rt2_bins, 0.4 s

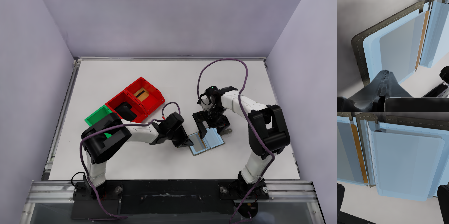R 249 -185 45, -7 18 -98, 36 -91 -19, 85. L 214 -96 19, 23 -63 -74, 28 -69 67, 0. Camera -166 12 948, 51 0 -86, 0 -100 0

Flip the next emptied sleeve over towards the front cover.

0 128 130 123 128 128 128 0 128 128 129 128 128 128 255
